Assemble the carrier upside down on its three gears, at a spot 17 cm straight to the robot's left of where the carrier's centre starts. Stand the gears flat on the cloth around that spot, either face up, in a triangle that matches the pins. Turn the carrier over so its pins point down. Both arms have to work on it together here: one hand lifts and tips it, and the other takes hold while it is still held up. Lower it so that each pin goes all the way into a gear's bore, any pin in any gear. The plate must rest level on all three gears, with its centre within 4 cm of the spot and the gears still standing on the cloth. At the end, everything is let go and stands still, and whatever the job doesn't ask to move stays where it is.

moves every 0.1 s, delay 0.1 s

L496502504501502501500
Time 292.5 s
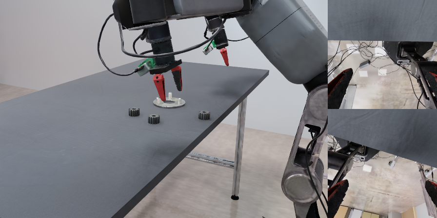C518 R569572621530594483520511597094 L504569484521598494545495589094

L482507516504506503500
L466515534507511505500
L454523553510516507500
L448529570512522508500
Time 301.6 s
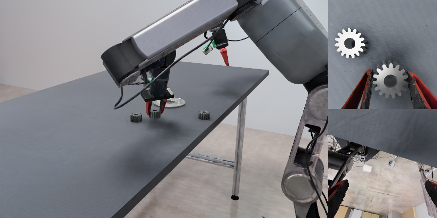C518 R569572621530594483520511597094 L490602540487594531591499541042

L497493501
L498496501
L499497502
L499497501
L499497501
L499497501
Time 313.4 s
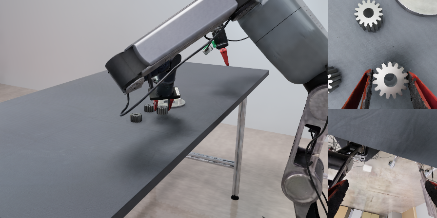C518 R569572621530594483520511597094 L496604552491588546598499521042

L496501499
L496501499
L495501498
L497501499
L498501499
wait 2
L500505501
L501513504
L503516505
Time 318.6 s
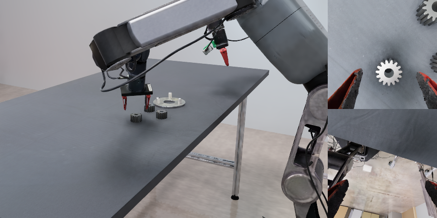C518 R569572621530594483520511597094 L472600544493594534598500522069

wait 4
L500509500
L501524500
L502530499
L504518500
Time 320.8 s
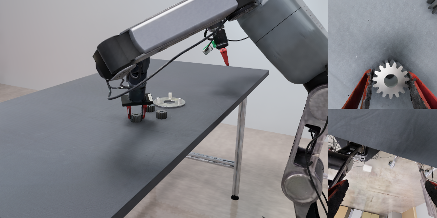C518 R569572621530594483520511597094 L473609543493594534598500522042

L500500500500500500460
L500494500
L500489499
L499484500
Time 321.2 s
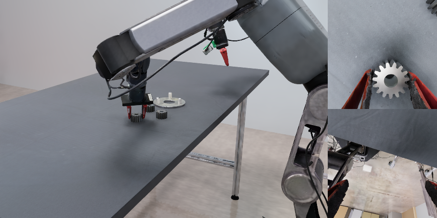C518 R569572621530594483520511597094 L473608544493594534598500522042

L499483500
L499488500
L499494500
L499498499
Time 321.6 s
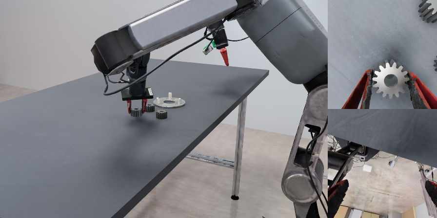C518 R569572621530594483520511597094 L473604544493594534598500521042

hold
hold
hold
hold
hold
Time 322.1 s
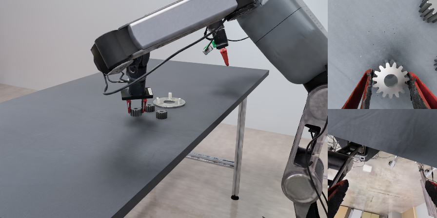C518 R569572621530594483520511597094 L473603544493594534598500522042

L500501507
L499502521
L499502528
L500501521
L501500509
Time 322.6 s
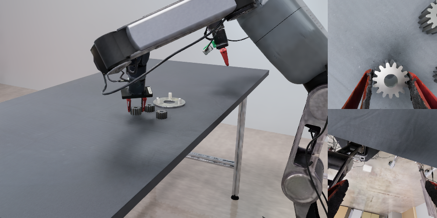C518 R569572621530594483520511597094 L472604550493594534598500522042

hold
L498501500
L498501500
hold
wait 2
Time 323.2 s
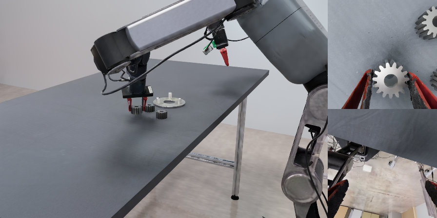C518 R569572621530594483520511597094 L472604551493594534598500522042

hold
L501505501
L502514503
L504518504
L506512504
L504504503
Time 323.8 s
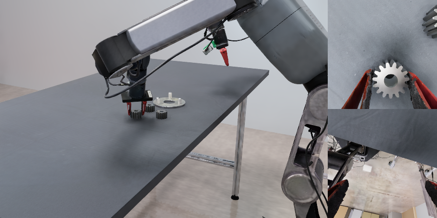C518 R569572621530594483520511597094 L472608551492594533597500523042

L501500502
hold
L501500502
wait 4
L501501500
L500501500500501500529
L500501500500500500529
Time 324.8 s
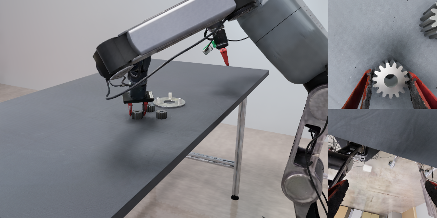C518 R569572621530594483520511597094 L473609552493594534598500522043

L500500500499500500525
L500501499499500500506
hold
L499501498
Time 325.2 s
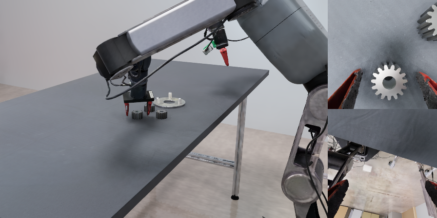C518 R569572621530594483520511597094 L473609552493594535598500521069

hold
L500495499
L500489499
L499484500
L500484500
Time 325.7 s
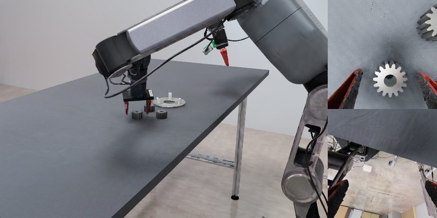C518 R569572621530594483520511597094 L473606552493594534598500521069

L500490499
L501496499
hold
hold
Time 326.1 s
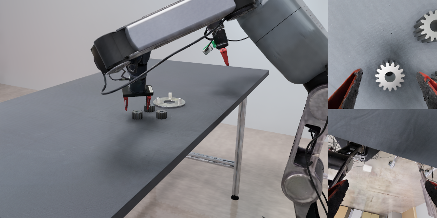C518 R569572621530594483520511597094 L473603552493594534598500521069

hold
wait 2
L501499499501501499500
L503497497504506499500
L505494494508511498500
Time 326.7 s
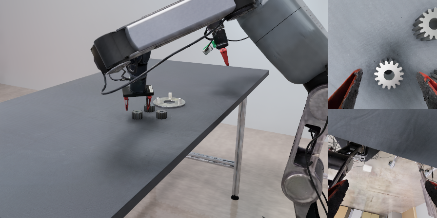C518 R569572621530594483520511597094 L473603552494593535598499519069

L506491490511514498500
L505487487513514499500
L505484486514513500500
L504483487514511501500
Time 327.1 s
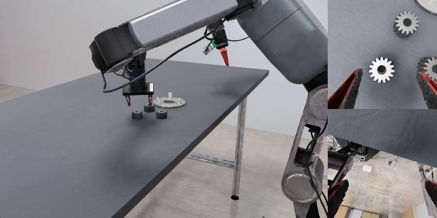C518 R569572621530594483520511597094 L476598550504586550600497497069

L502485489512508502500
L500490492507504501500
L500496495
hold
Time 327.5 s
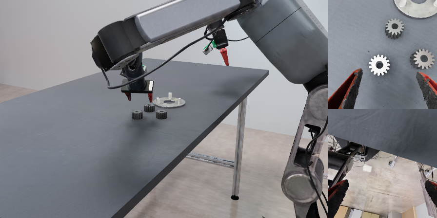C518 R569572621530594483520511597094 L477593546508579561599500487069

L502499501
L502499502
L501499502
hold
hold
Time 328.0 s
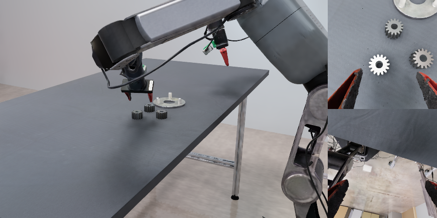C518 R569572621530594483520511597094 L477593546508579561599500487069

hold
R495503500500498501500
R481509498500493504500
R462519494499486509500
R445527487499479513500
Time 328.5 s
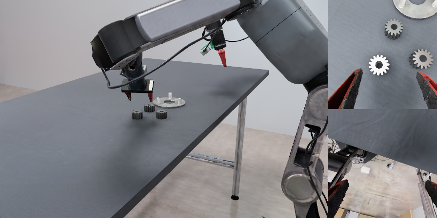C518 R564574621526595485514512598094 L477592546508579561599500487069

R434533477499475515500
R427535464498471517500
R427535453498470517500
R430532443498472517500
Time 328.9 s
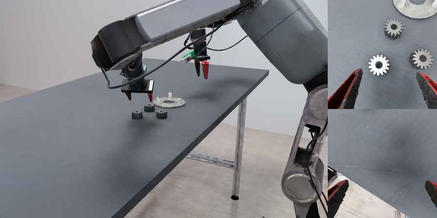C518 R538586613507599491476511596094 L477592546508579561599500487069

R438526438498474517500
R449520440499477515500
R464514449499483511500
R479508465499490506500
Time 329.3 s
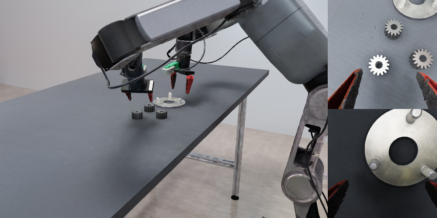C518 R515596593488599489444503583094 L477592546508579561599500487069

R492503484499496502500
R497501496
hold
hold
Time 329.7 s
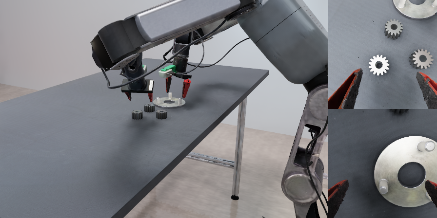C518 R511597586485598487439501579094 L477592546508579561599500487069

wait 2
R500512500
R501535500
R505544499
R507528499
R503508500
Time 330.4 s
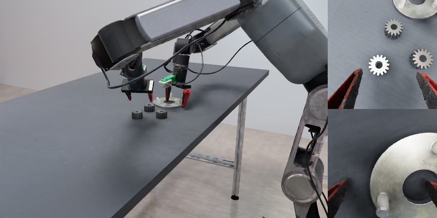C518 R512608586485598487439501579094 L477592546508579561599500487069

R498500501
R498500501
hold
hold
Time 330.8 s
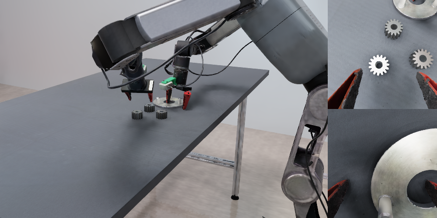C518 R512610586486598487439502579094 L477592546508579561599500487069

hold
R500500501500500501460
R500500501500500500460
R501500500500500500460
R501499499500500500460
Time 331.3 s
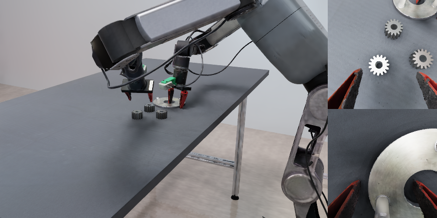C518 R511610587485598487439501579056 L477592546508579561599500487069

R501500499500500500460
R500500499500500500460
R500500499500500500460
R500500500500500500460
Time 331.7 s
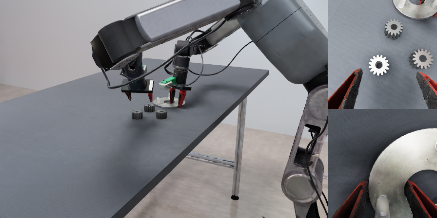C518 R511610587485598487439501579043 L477592546508579561599500487069

R500494500 L500497504500503500490
R501488500 L499494509500507498490
R498484497495498504490 L497492512500508498494
R493483495491497508490 L495492514500507498500
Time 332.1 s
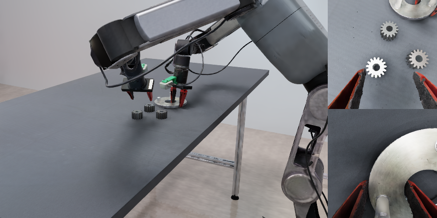C518 R513608586486598486439503580043 L478591548514579560598498480060

R492484495489498509490 L496493513500507497500
R493484496489498509490 L496493512500506496500
R493483495488498509490 L497493511501506496500
R493484495488498509490 L497494510501506496500
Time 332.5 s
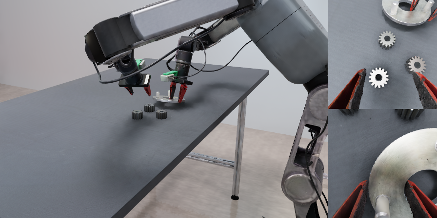C518 R511603583477593470437509577043 L477588552524577559595493471060

R493484495489499509490 L497495509501505495500
R493484495489499509490 L497495509501504494500
R494484493488498509490 L497495507502504494500
R495485492488498509490 L497496507502503494500
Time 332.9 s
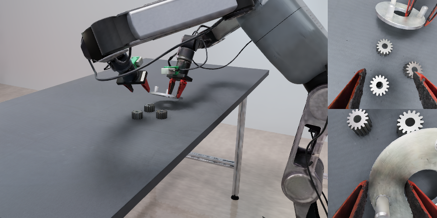C518 R509598581468584456435515575043 L476586555534573559592487463060

R495485491488499508490 L497496506502502493500
R495484491488498508490 L498497506503503493500
R495484490488498509490 L498497505503502493500
R494485491488499509490 L499498505503501492500
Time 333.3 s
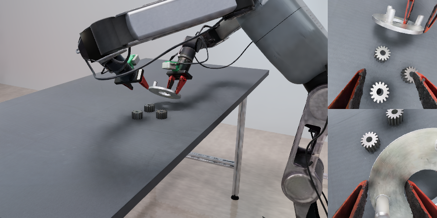C518 R507593577461572442433521571043 L476584558543567561589480459060

R495486491488499508490 L500498504504501492500
R494485491488498509490 L500499503504501491500
R493485491488498509490 L500500502505500491500
R494485490488499509490 L500500503505499491500
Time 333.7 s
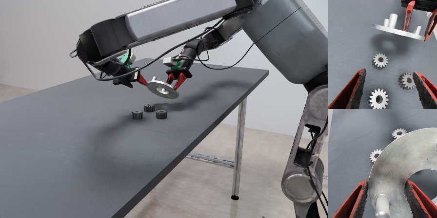C518 R505588574456558431430525566043 L475582559551557564586474456060

R494485490488499509490 L500501502505498491500
R495484489487498509490 L500501503506498491500
R494484489487498509490 L500501502506498491500
R494484488487498510490 L500501502506497491500
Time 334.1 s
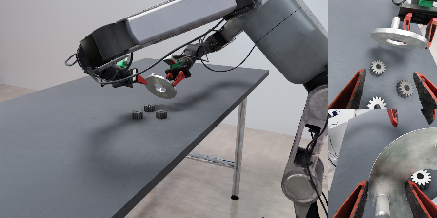C518 R503584571451541423427529562043 L475582560556545570583468455060

R494485487487498510490 L500500502507497491500
R495485486488498510490 L501501501507497492500
R497487489492498507490 L501502500504498495500
R498486489492497507490 L501501500503498495500
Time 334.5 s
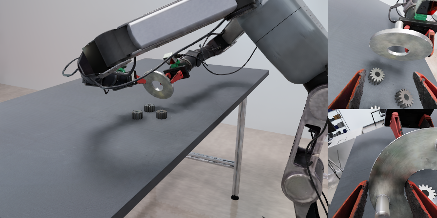C518 R501581568448525418423529557043 L475581561557532576581464455060

R497485489490497508490 L500499502505497494500
R497486489490498507490 L501501501505497494500
R497487489491498507490 L502502500504497495500
R497486489492498507490 L501501501504497495500
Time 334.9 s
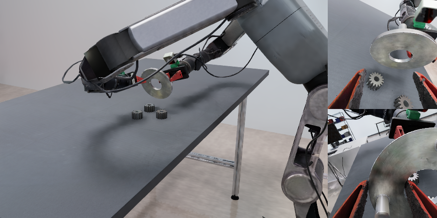C518 R500579566448513415421530553043 L475580562555522580581461455060

R497486489492498507490 L500501500504497496500
R498486490492498507490 L500501500503498496500
R499487491493498506490 L501501500503498496500
R499487491494498506490 L500501501503498497500
